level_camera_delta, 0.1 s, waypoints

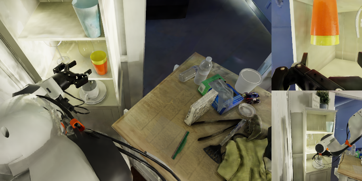R -230 556 540, 55 15 82, -83 0 56, 89. Camera 922, 0 81 59, 100 0 0

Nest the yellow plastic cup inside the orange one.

R495501487498502502500
